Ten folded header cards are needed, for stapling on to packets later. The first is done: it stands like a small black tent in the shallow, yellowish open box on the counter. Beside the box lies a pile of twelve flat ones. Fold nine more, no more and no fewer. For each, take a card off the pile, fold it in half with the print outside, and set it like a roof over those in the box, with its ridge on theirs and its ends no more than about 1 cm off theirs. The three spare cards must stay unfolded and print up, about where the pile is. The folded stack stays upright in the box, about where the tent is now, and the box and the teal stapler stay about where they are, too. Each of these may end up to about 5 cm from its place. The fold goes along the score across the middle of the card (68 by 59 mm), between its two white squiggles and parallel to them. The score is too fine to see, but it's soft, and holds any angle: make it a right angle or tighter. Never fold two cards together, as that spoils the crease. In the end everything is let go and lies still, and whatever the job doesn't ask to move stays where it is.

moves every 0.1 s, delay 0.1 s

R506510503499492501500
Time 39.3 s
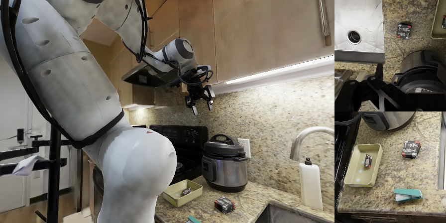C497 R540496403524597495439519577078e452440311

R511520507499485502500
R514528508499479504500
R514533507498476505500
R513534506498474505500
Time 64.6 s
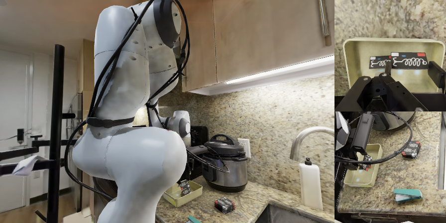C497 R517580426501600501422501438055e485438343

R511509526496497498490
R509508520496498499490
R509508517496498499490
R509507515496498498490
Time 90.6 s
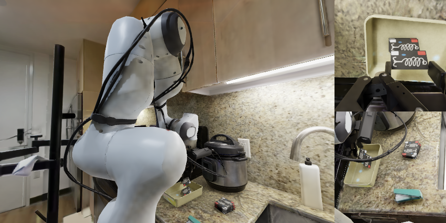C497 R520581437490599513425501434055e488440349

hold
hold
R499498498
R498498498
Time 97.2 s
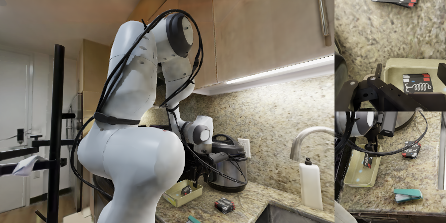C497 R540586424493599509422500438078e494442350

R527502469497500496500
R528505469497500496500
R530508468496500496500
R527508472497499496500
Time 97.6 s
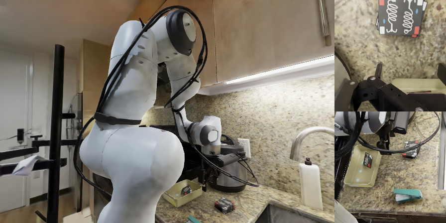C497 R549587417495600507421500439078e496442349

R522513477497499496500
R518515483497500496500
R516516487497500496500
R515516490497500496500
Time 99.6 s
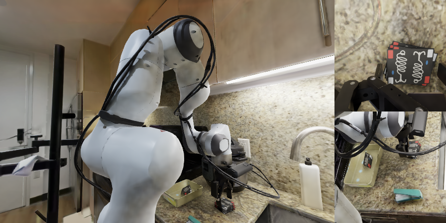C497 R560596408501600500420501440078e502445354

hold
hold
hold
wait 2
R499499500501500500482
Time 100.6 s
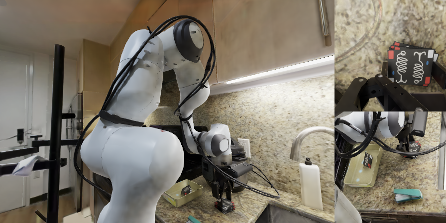C497 R560596408502600500420501441063e502445354

R498499499
R498490499
R497481499
R491474500500508501490
R486470500500516501490
R477473500500523501490
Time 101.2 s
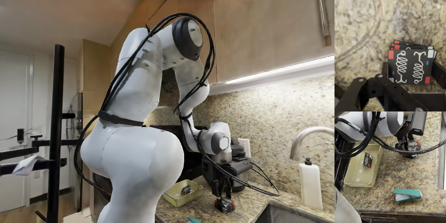C497 R559592409502600500416502446063e500444352

R470479499500526501490
R465486498500527501490
R464490498499527501490
R465492498499527500490
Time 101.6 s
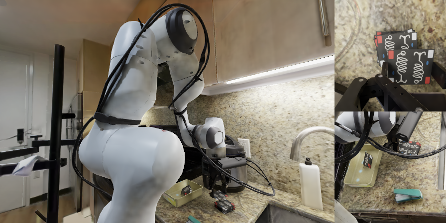C497 R551589410501600501405501470063e496441348

R466493499499528500490
R466493499500528500490
R467493500500528500490
R467493501501528500490
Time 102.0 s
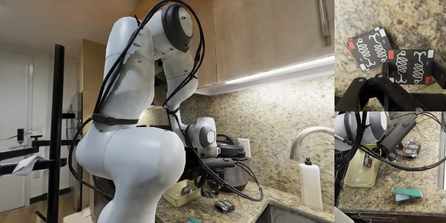C497 R542588410500600499400500499064e492440346

R467493502501527500490
R466493502501527499490
R466494502501528499490
R467494503501528499490
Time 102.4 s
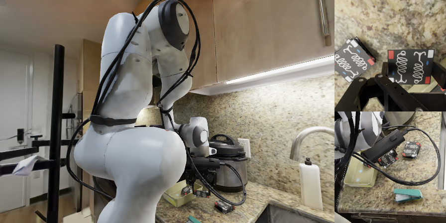C497 R532587411500600499404500527064e489439343

R467494502501528499490
R468496502501528499490
R469497502501526499490
R477498501501519500490
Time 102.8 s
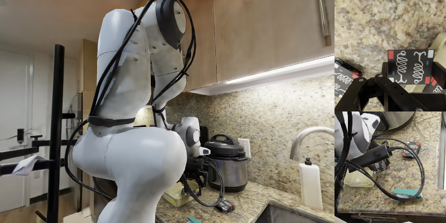C497 R522587412500600500416500555064e487438342

R480500501501517500490
R484501500501515500490
R484502501501515500490
R485502501500513500490
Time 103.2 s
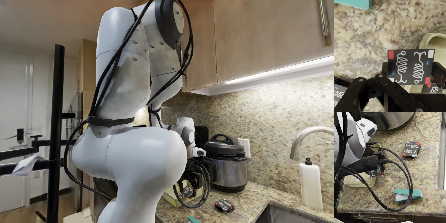C497 R518588412500600500425500566064e486438341

R487501501500509500490
R489502501500510500490
R490503501501512500490
R489504501501514500490
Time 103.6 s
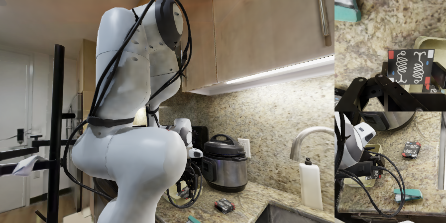C497 R516589412500600500432500574064e485438342

R489505501500513500490
R491504501500509500490
R494503501500506500490
R496503501
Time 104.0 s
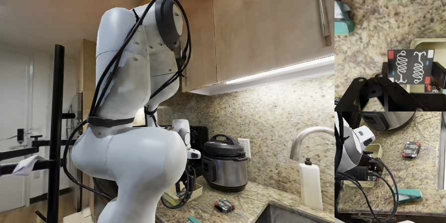C497 R514589412500600500440500580064e485438342

R497502501
R497502501
R497502501
R497502501
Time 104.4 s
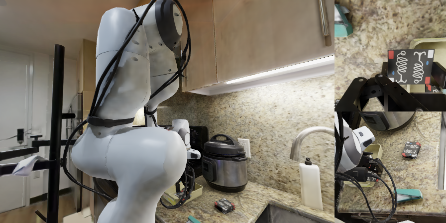C497 R513589412500600500442500581064e485438342

R498502501
hold
hold
hold
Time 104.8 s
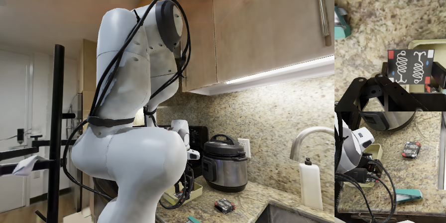C497 R513590413500600500442500581064e485438342

hold
hold
R500499500500499500514
R500499500500499500510
R500499500500499500510
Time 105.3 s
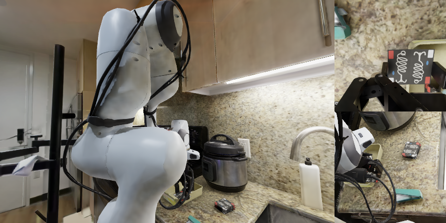C497 R513590413500600500442500581070e485438342

R501500500
R502495502
R502490504
R502489504
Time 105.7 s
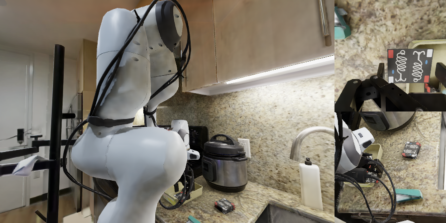C497 R513590413500600500442500581073e485438342

R502490502
R501493500499500500470
R500496498498500501470
R500498498498500501472
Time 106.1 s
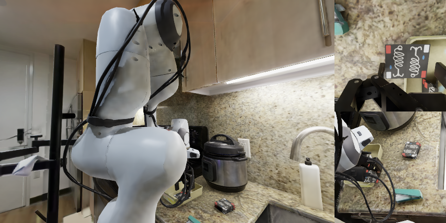C497 R513589414501600501442499581058e485438342

R500500498498500501481
R502506500498500501490
R504511503
R504517503
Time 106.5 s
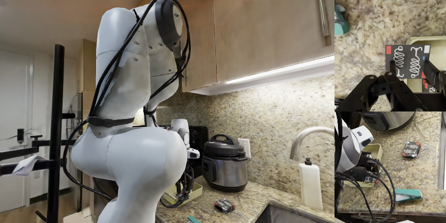C497 R513590414500600501442500581044e485438344

R505521504
R504522502
R502522499
R501516498500500500491
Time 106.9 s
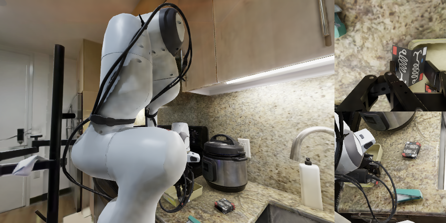C497 R513595414500600500442500581044e487439347

R501510498500500500491
R501505499500500500492
R501502499
hold
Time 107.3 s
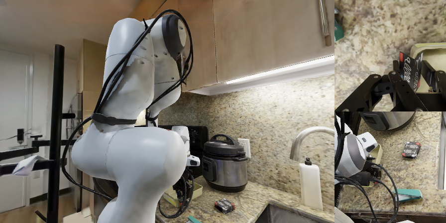C497 R513597413500600500442500581035e488440350

hold
R501500499500500500525
R501500499500500500525
R501500499500500500523
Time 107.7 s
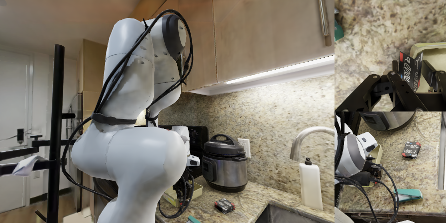C497 R513597413500600500442500581045e488440350

R501500499500500500515
R501494499500500500507
R501487499
R501471499500500500518
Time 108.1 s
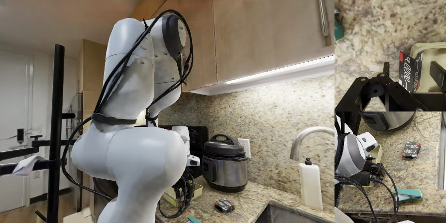C497 R513597413500600500442500581060e487440349

R500455498500500500518
R499459497499477500516
R499468497500455500508
R498481495499438500500
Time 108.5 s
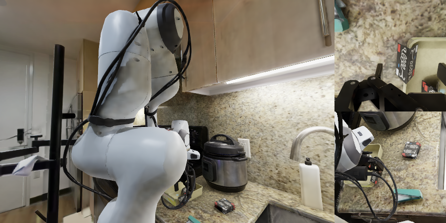C497 R514588415501600501429500570078e485438343

R497491493499429501500
R497496493498426501500
R497497494498424501500
R497496495498423501500
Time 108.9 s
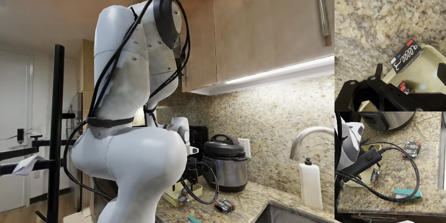C497 R514587414501600501400501506078e484437340

R496496496499422501500
R497499497499445501500
R498502497499467501500
R498505497499484501500
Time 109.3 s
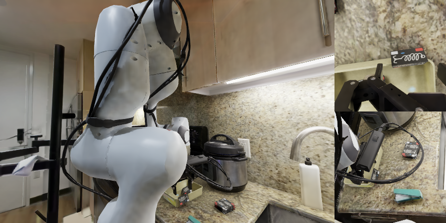C497 R514587414501600501415501447078e484437340

R498507498499492501500
R499509499499496501500
R500508501
R500506502
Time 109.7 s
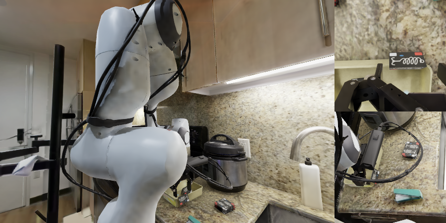C497 R513589412500600499418500443078e485437342

R500503503
R501501503
R501500504
R501499504
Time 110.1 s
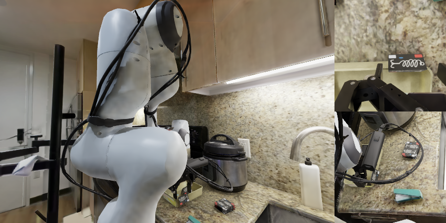C497 R514590412500600499418500442078e485438343

R500499503
R500499503
R500500502
hold
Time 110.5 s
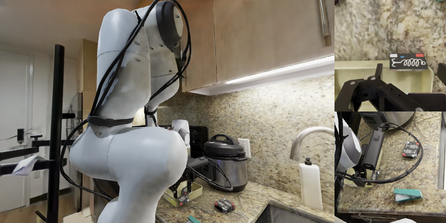C497 R514590413500600500419500442078e485438343

hold
hold
hold
hold
hold
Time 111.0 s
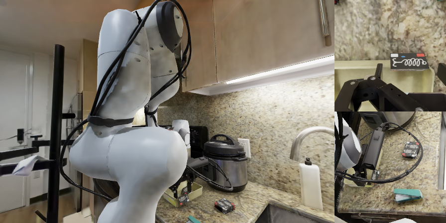C497 R514590413500600500419500442078e485438343

hold
R499499500500500500474
R499499500500500500474
R499500500500500500476
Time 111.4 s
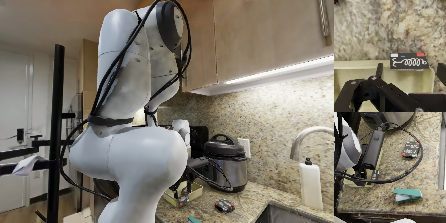C497 R514590413500600500419500442067e485438343

R500500500500500500485
R500500500500500500493
hold
R502490501
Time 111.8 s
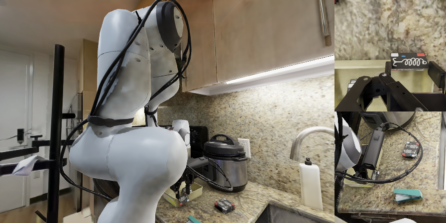C497 R514590414500600500419500442055e485438342

R504481503
R505472504
R507465503
R507467505499498499490
R507472507498497499490
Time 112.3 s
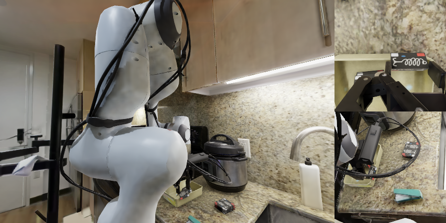C497 R515583416500600500419500442055e484437340

R508483518497496498490
R510491527496496497490
R509497524496496497490
R509503525496496497490
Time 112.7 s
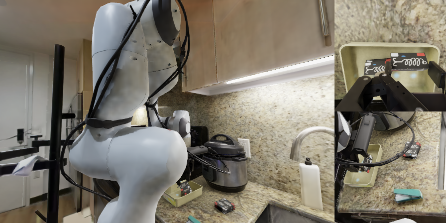C497 R516578423501600501421501439055e484437340

R509505523495497497490
R509505522495497497490
R509504520496498497490
R508503515496499498490
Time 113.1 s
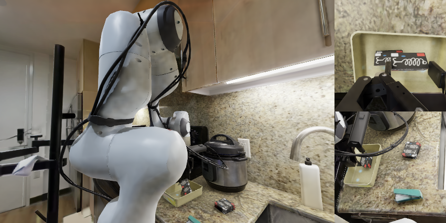C497 R518579430501600499423501436055e486439346

R507502511496499498490
R507501509496499497490
R507500509496499497490
R506500508496499497490
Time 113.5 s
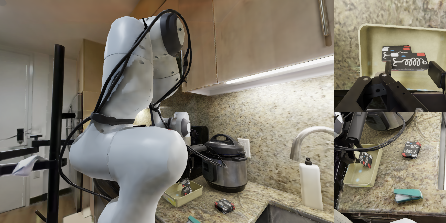C497 R519580434502600498424500435055e487440350

R506500508496499497490
R506500507497499497490
R506500504497500497490
R505500501497500497490
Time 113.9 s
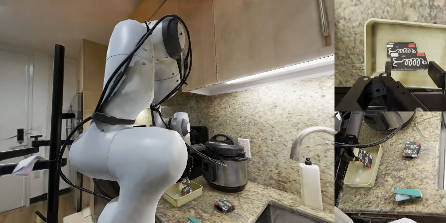C497 R519580437502600498425500434055e487441352

R505500499497500497490
R504499498497501497490
R504498498497501497490
R504498498497501497490
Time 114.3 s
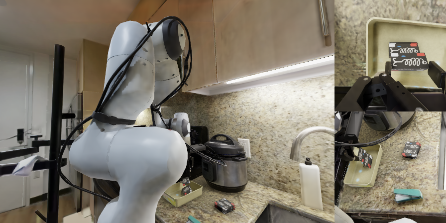C497 R520581437503600497425500434055e488441353

R503498498
R502499499
hold
hold
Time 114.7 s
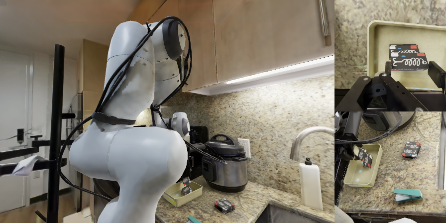C497 R520580437505600495425500434055e488441353

hold
hold
R502507502
R504512505501499500490
R504512505
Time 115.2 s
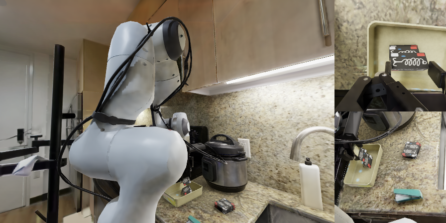C497 R520581436505600494425500434055e488442354

R504514505
R503515504
R503514504
R502512503
